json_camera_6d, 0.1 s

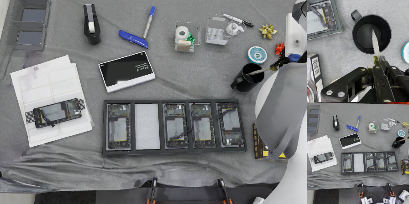R 409 -119 858, -31 28 91, 23 -90 36, 7. Camera 899, 7 -35 -93
{"arm": {"position": [0.409, -0.119, 0.858], "rotation": [-0.923, -0.320, -0.214, 0.230, -0.905, 0.358], "gripper": 0.007}}

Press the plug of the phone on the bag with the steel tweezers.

{"arm": {"position": [0.397, -0.133, 0.811], "rotation": [-0.959, -0.282, -0.026, 0.255, -0.900, 0.353], "gripper": 0.000}}
